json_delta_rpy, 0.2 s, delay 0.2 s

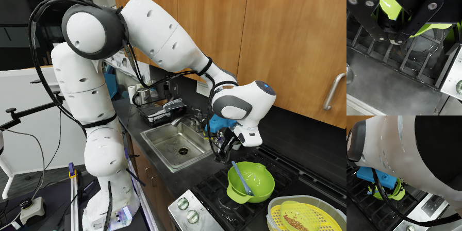R 418 -108 429, -8 34 -94, -87 -48 -10, 57. Camera -5 -503 912, 41 79 -46, 88 -48 -4

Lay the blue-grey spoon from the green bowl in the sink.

{"arm": {"position": {"x": 21.7, "y": -18.8, "z": -18.1}, "rotation": {"roll": 1.0, "pitch": 1.6, "yaw": -11.6}, "grip": 0.48}}
